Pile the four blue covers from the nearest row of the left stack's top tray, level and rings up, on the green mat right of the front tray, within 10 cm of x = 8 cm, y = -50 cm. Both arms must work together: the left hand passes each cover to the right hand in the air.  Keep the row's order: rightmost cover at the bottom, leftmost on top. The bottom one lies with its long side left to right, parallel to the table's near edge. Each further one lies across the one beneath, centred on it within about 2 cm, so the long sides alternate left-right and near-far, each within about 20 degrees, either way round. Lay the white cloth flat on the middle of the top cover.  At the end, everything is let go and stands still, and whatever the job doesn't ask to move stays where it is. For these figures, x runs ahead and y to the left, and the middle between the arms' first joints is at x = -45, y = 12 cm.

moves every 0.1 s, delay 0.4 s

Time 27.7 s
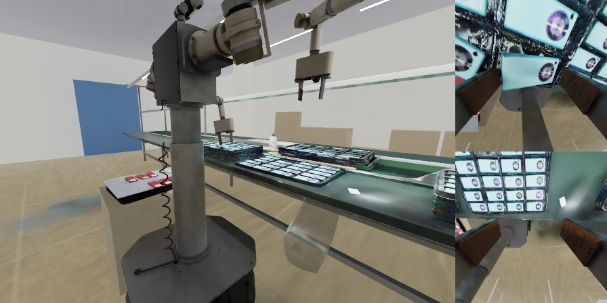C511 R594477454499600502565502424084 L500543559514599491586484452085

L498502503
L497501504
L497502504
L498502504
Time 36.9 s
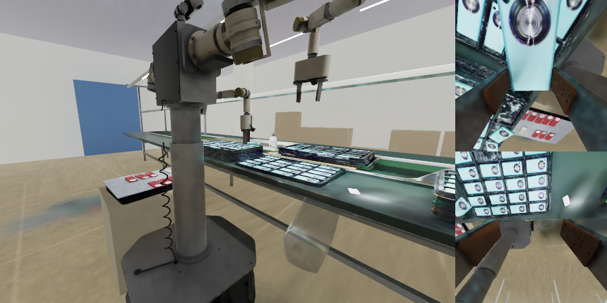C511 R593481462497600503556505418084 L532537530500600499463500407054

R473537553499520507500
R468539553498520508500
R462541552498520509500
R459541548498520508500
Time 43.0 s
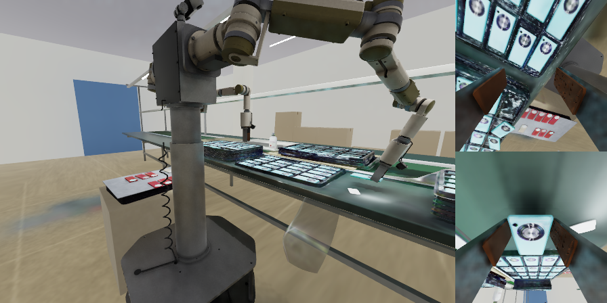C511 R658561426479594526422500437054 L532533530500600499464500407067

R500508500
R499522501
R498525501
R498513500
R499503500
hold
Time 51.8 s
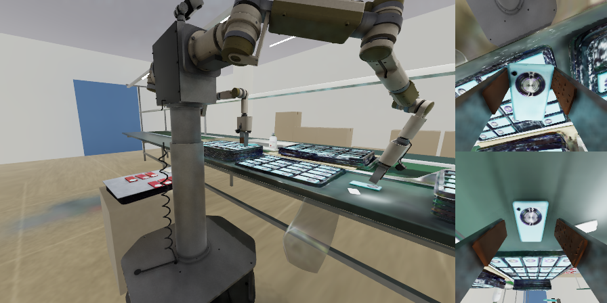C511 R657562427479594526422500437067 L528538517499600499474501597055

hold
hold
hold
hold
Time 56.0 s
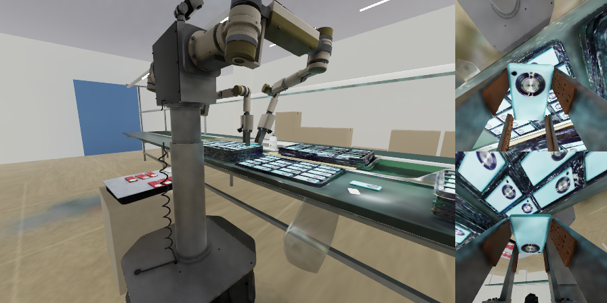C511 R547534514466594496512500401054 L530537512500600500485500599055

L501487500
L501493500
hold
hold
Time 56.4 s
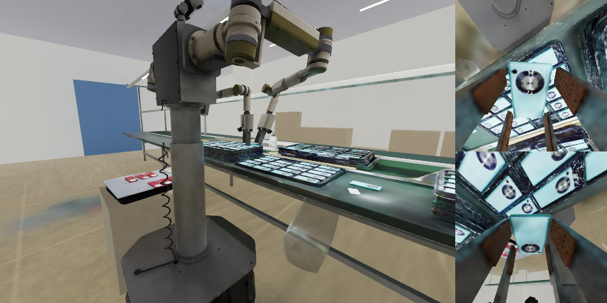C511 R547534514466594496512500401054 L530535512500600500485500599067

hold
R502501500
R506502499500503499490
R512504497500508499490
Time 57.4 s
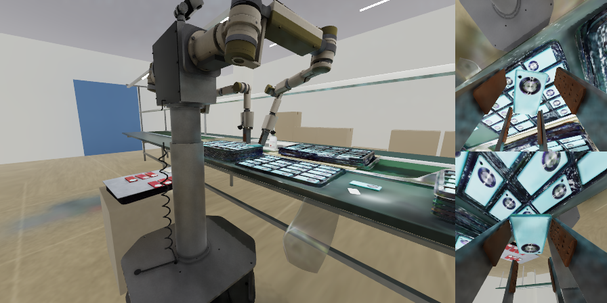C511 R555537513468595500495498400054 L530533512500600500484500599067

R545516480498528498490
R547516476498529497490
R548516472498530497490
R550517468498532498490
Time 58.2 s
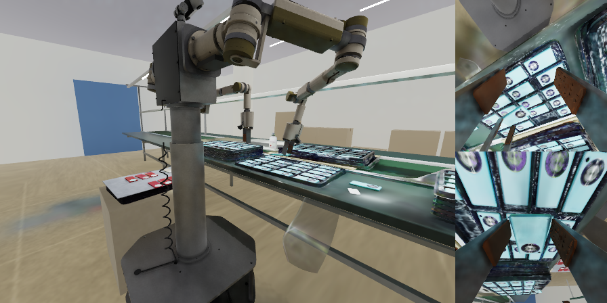C511 R592550496483597516422496438054 L530533512500600500484500599067

R545511453501532498490
R541509453501531498490
R538506452501529498490
R536505451502528498490
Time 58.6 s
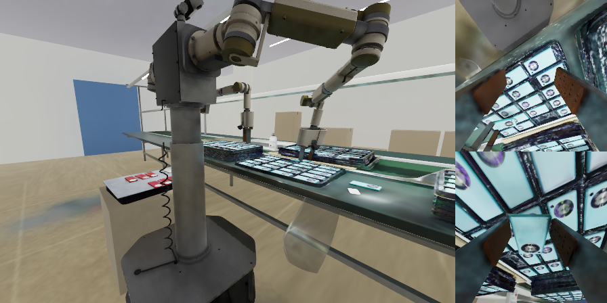C511 R613555480495598521402499483054 L530533512500600500484500599067

R532504452503527499490
R529502454503525499490
R526500457502522498490
R522499459502521498490
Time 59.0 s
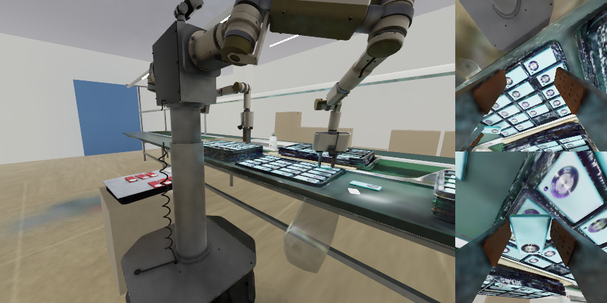C511 R629558460509597523404502529054 L530533512500600500484500599067

R518499463503519498490
R515498468503515499490
R513498472502512499490
R510498477502511499490
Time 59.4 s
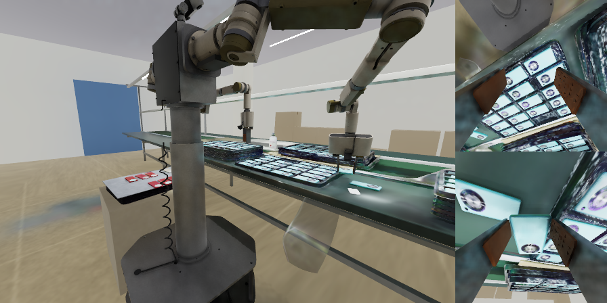C511 R641558442519595523421501561054 L530533512500600500484500599067

R506499484501508499490
R503499491500504500490
R501500497
hold
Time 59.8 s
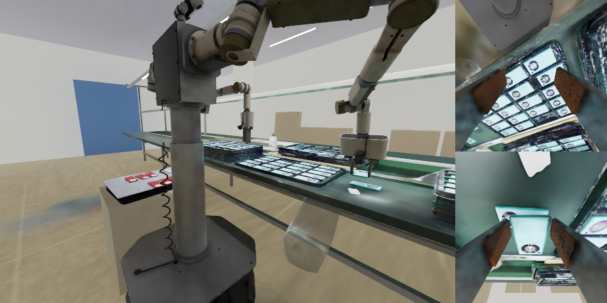C511 R646557430525594522435500576054 L530533512500600500484500599067

hold
hold
hold
R500510500
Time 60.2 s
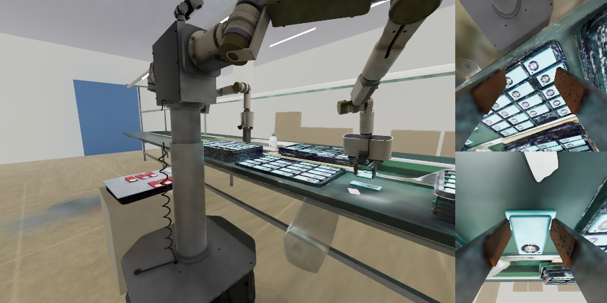C511 R647557428526594521437500578054 L530533512500600500484500599067

R498529499
R496533498
R496517498
R499504499
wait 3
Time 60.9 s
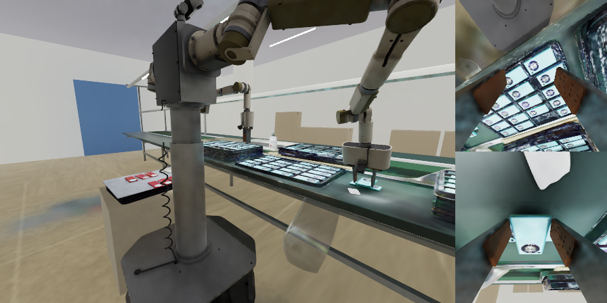C511 R646567427526594521437500578054 L530533512500600500484500599067

R500499500500500500514
R500499500500500500513
R500493501
R500488500
R500486501
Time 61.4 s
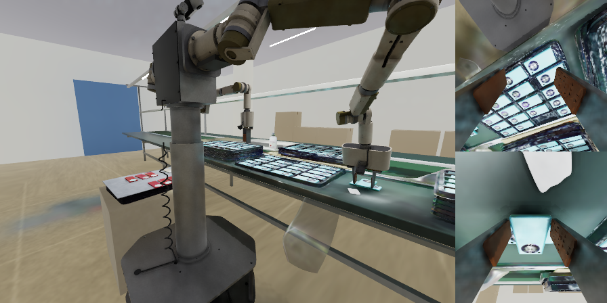C511 R646567427526594521437500578062 L530533512500600500484500599067

R501485500
R501488500
R500494500
hold
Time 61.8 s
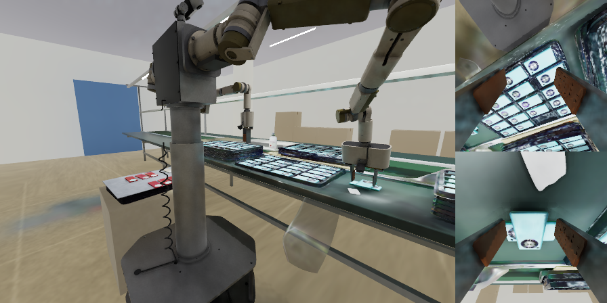C511 R646564427526594521437500578066 L530533512500600500484500599067

hold
hold
L499501503500499500500
L498502511500495500500
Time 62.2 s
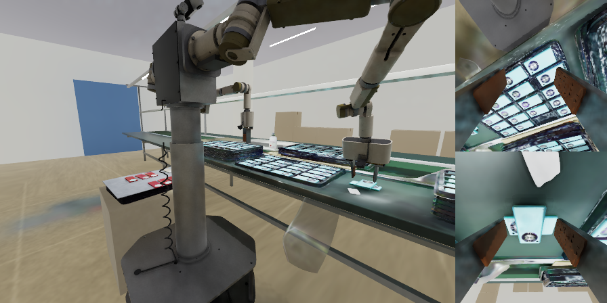C511 R646561427526594521437500578066 L530533512500600500484500599067

L496504522499489501500
L494506532499484501500
L491508542500479501500
L486509551500475502500
L481510557500471503500
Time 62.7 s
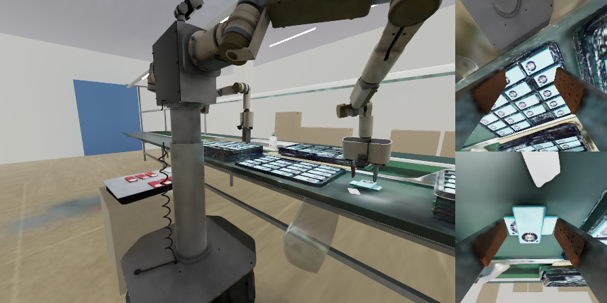C511 R646561427526594521437500578066 L529533517499600500476500597067

L477510561500468502500
L471511565500465502500
L466510566500463503500
L461510566500462503500
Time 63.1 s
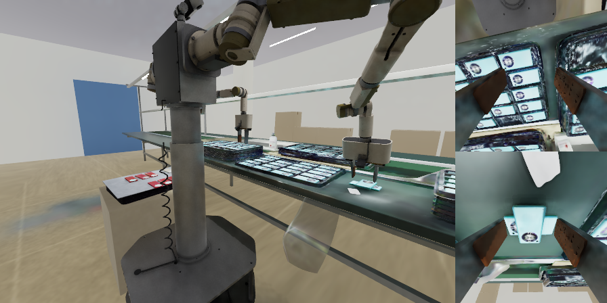C511 R646561427526594521437500578066 L524537537497600499442499581067

L456509567501461504500
L451508563501460504500
L448507559502461503500
L445506553502462503500
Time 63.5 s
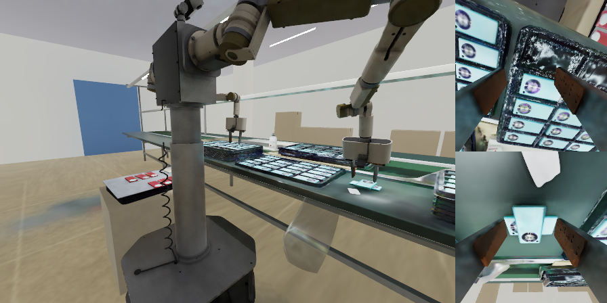C511 R646561427526594521437500578066 L510541565495600497408496538067

L445504548501463503500
L446503543502465504500
L447502538502467504500
L451500531502469503500
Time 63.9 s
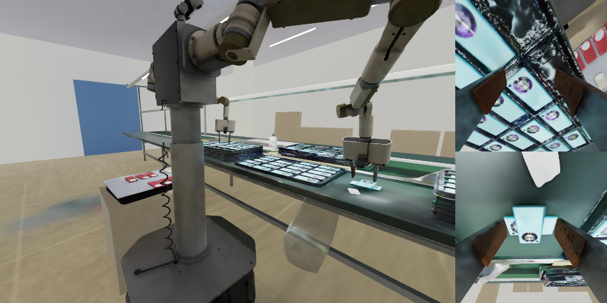C511 R646561427526594521437500578066 L489544590492600495403491479067

L455500525502473502500
L461500520501477502500
L468499515501482502500
L477499511501487501500
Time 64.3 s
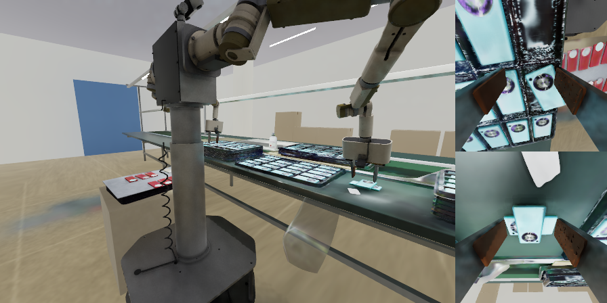C511 R646561427526594521437500578066 L467545606491599493426488433067

L488500506501493501500
L495500502
hold
hold
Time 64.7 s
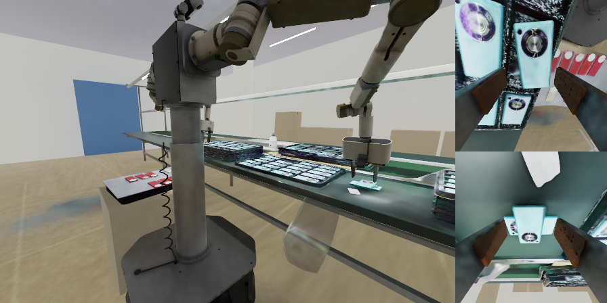C511 R646561427526594521437500578066 L454545612491599492448488415067

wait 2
L498508498
L493521494
L490524492
L494511496
L498502499
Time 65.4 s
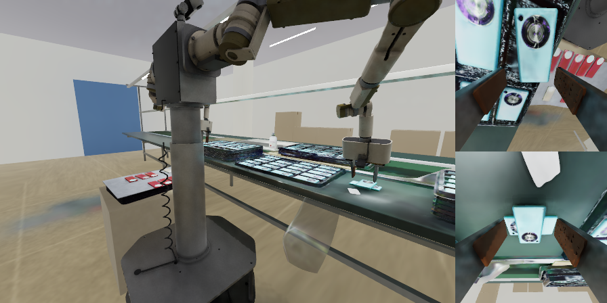C511 R646561427526594521437500578066 L452546612490599492450488414067

hold
hold
hold
L500500500500500500480
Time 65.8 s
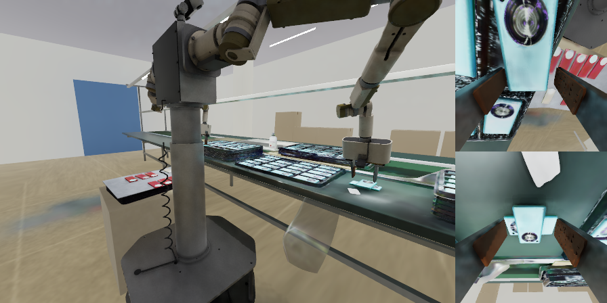C511 R646561427526594521437500578066 L450552610490599492450488414067

L500500500500500500480
L500500500500500500491
L500500500500500500492
L500500500500500500492
L500498500
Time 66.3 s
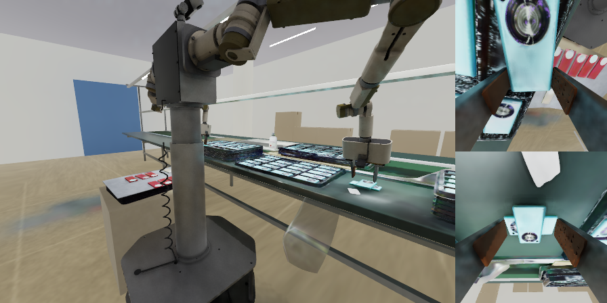C511 R646561427526594521437500578066 L450552610490599492450488414055

L500496500
L500491500
L500487500
L501486501
L501493501
L500498500
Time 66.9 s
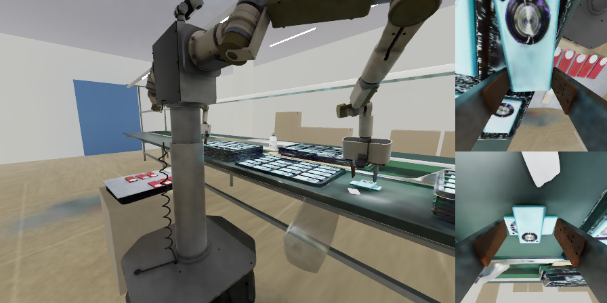C511 R646561427526594521437500578066 L450550610490599492450488414055

hold
hold
hold
L504500499
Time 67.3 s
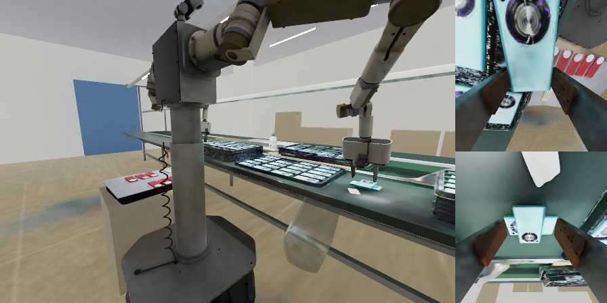C511 R646561427526594521437500578066 L450547610490599492450488414055

L515500496
L529501491500501499490
L542502485
L554501478501502499490
L563500470501503498490
L568499461501503498490
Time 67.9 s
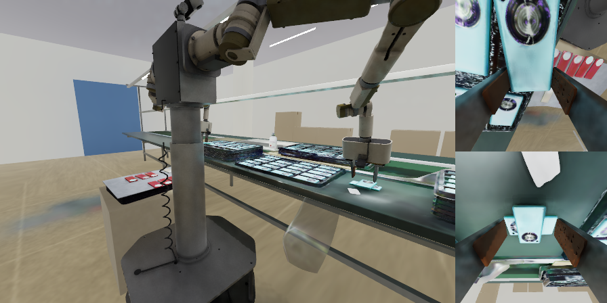C511 R646561427526594521437500578066 L456547608490599492450488414055

L573497453502503498490
L572494445502504498490
L571492437501504498490
L565490432501503497490
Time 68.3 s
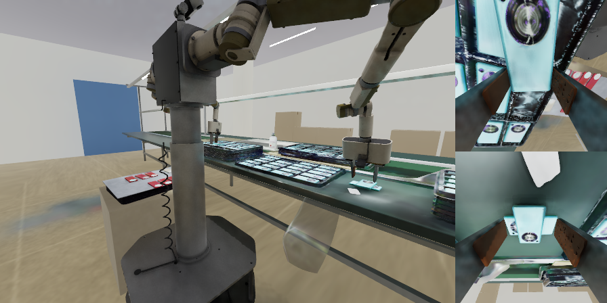C511 R646561427526594521437500578066 L481547596492600494448491415055

L558489430502503497490
L550489430502503498490
L542488430501504498490
L534488437501503498490
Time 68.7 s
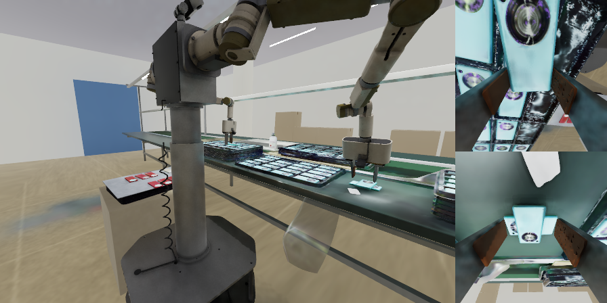C511 R646561427526594521437500578066 L510544571495600496445494417055

L524490447501502498490
L516493461
L509496477
L504498491
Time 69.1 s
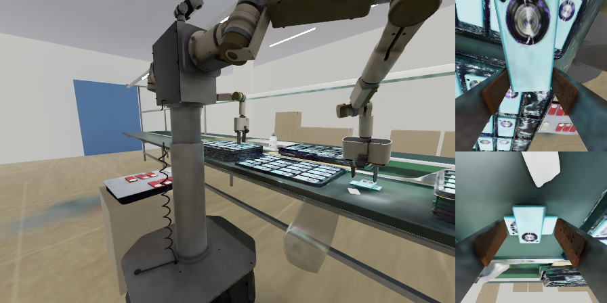C511 R646561427526594521437500578066 L528539543498600499442498418055

L501500498
hold
hold
hold
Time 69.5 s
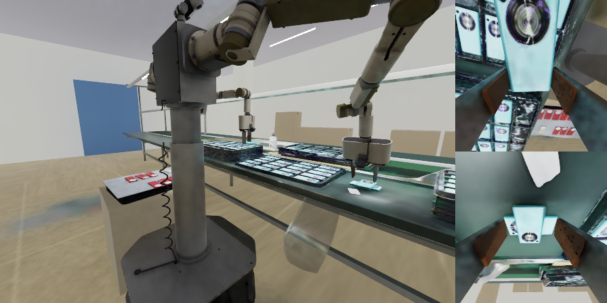C511 R646561427526594521437500578066 L533537532500600499441499419055

R499500505500498500500
R493500518500494500500
R486499535500489501500
R477497553500483502500
R469494566500479503500
R460490576501474503500
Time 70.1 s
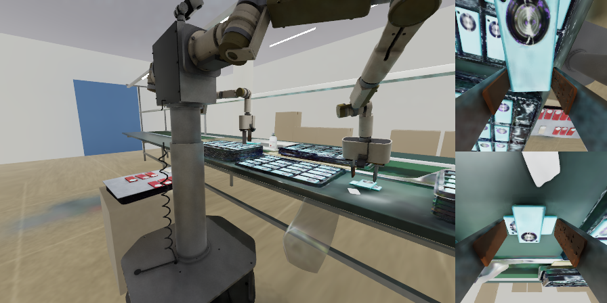C511 R645561430526594522435500576066 L533537532500600499441499419055

R451486584502470502500
R443482584501467502500
R433477585501464501500
R427472582502463500500
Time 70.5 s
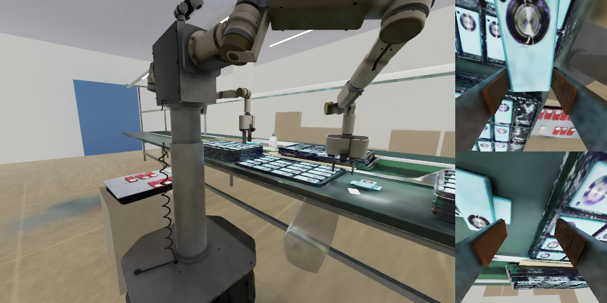C511 R632558456513595528414497551066 L533537532500600499441499419055

R422471573502463500500
R420470564502463500500
R420469555502463499500
R423471545502465498500
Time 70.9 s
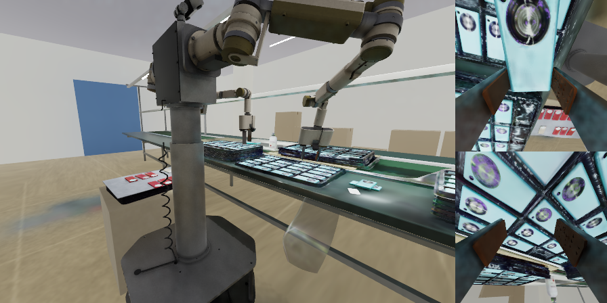C511 R604549491495595532400495500066 L533537532500600499441499419055

R429473535502468499500
R438477525502473499500
R449481518502478499500
R463487511501484499500
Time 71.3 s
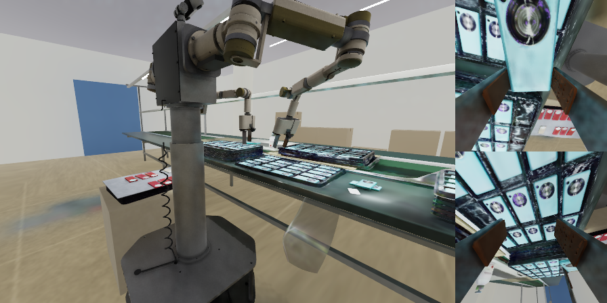C511 R571537515480594527415497447066 L533537532500600499441499419055

R479493506500491499500
R492497502500496500500
R498499501
hold
